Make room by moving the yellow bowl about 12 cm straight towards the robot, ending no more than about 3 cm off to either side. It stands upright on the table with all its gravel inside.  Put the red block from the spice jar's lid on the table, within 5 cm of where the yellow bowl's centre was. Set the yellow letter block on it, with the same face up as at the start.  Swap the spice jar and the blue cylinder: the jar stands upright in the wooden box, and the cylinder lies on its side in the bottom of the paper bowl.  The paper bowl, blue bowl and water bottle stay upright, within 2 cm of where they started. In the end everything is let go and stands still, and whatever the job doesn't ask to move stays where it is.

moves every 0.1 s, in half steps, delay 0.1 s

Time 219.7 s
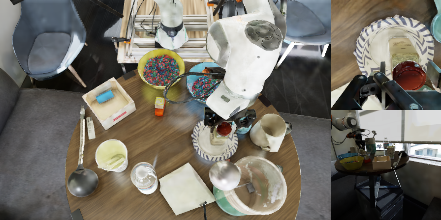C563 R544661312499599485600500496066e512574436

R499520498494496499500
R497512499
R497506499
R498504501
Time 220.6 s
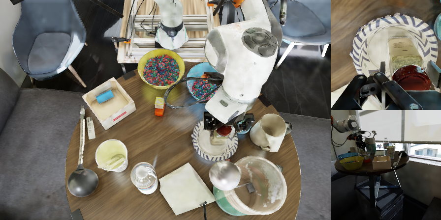C563 R544665311499599484600500496066e512575435

R496496505
R497494507
R497494507
R498496504
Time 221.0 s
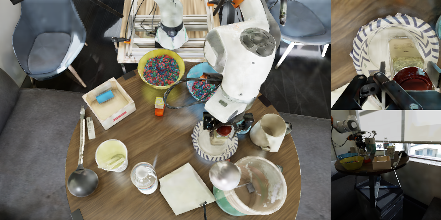C563 R544665311499598483600500497066e511574435

hold
hold
hold
hold
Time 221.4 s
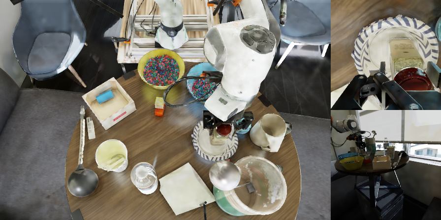C563 R544664312499598483600500497066e511574436

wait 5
R503500498500500500460
R503500498500500500460
R503500498500500500460
R503500498500500500460
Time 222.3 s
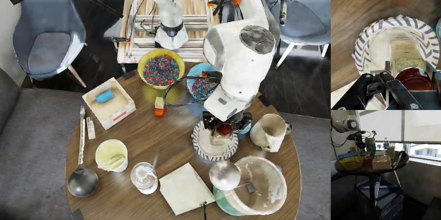C563 R543664312499598483600500497053e511574436

R502502499500500500460
R502500499500500500460
R502500499500500500460
R502500499
